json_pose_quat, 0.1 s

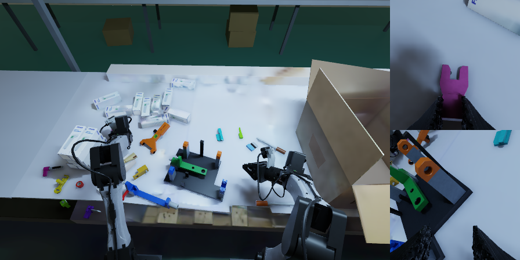R 356 -205 126, 53 72 -45, 48 -69 -54, 37. L 599 455 13, 56 60 -57, 73 -68 1, 18. Camera -53 -8 872, 62 3 -78, 4 -100 -1
{"right": {"position": [0.356, -0.205, 0.126], "rotation": [0.372, -0.844, -0.123, -0.366], "gripper": 0.037}, "left": {"position": [0.599, 0.455, 0.013], "rotation": [0.180, -0.812, -0.355, -0.426], "gripper": 0.018}}

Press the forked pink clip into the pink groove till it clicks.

{"right": {"rotation": [0.371, -0.844, -0.123, -0.366]}, "left": {"position": [0.598, 0.455, 0.027], "rotation": [0.182, -0.814, -0.355, -0.423], "gripper": 0.000}}
